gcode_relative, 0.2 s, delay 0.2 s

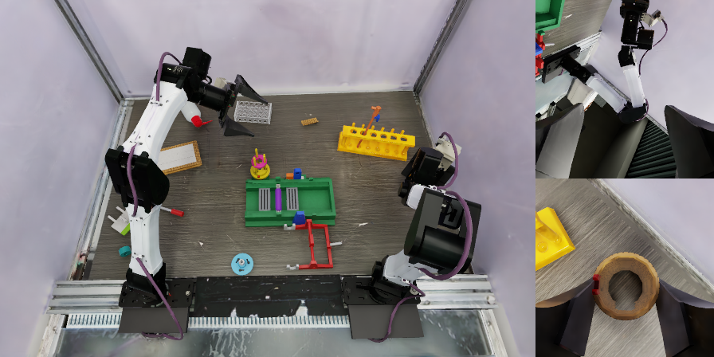R 331 -492 73, 62 -60 -51, -69 -72 1, 60. L 382 18 304, -4 -89 -46, 49 -42 76, 87. Camera -171 -29 950, 50 2 -87, -1 -100 -3

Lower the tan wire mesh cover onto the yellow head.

T1 G91 G1 X-0.4 Y16.6 Z21.0 A2.7 B-2.8 C0.0 S45.8
T2 G91 G1 X0.1 Y-6.1 Z-4.4 A0.1 B0.3 C-0.1 S87.6
